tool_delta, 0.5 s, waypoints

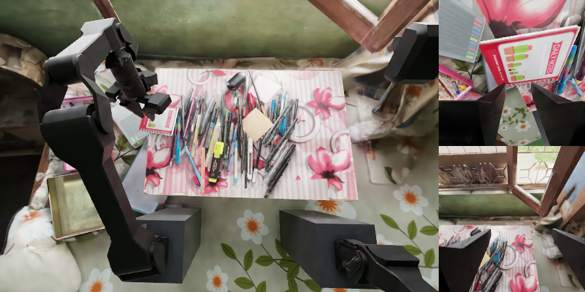R 292 262 202, 0 65 76, 100 2 -2, 86. L -240 589 219, 5 90 -42, 93 -20 -32, 35. Camera 634, -3 98 21, 100 3 0

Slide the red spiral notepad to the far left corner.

R500500500500500500500 L502494510497500502501
